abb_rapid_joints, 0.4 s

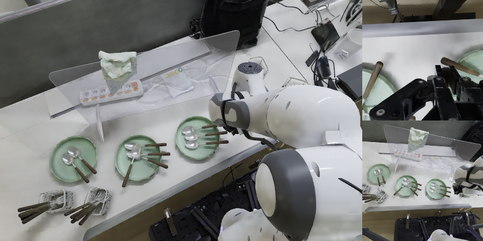R joints -6 -1 -20 -151 -4 137 -19, 322 -169 152, -23 4 -97, 8 100 3, 15. Camera 138 173 1039, 34 -17 -92, -45 -89 0
MoveAbsJ [-6.2,-1.0,-19.6,-151.3,-4.2,137.4,-18.8], vmax, fine, tool0;
g_MoveTo 15.0;

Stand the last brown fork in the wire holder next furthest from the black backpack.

MoveAbsJ [-1.6,-3.1,-14.3,-148.7,-2.1,125.6,-3.9], vmax, fine, tool0;
g_MoveTo 0.0;
